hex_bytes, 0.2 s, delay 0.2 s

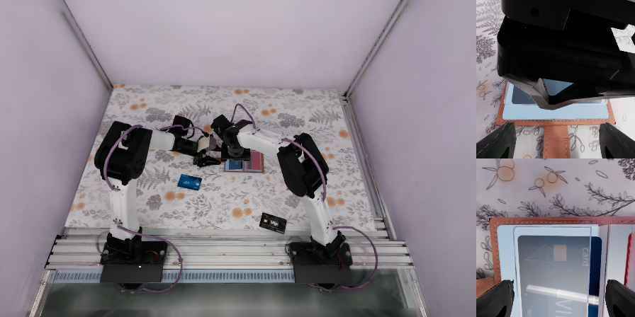R 25 823 473, 4 97 24, 100 -4 -1, 63. L -45 813 470, 90 44 -3, -2 -2 -100, 58. Camera 850, 4 87 49, 100 -4 0

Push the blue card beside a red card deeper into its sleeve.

7FF7FD7F980080080053F80080080080080080060F
